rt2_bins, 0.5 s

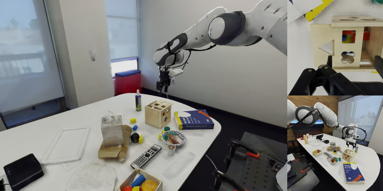R 710 -342 232, 6 -1 -100, 0 100 -1, 72. Camera 150 529 609, 61 -71 -36, -77 -64 -2

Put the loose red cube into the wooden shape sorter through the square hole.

0 128 128 131 128 127 128 0
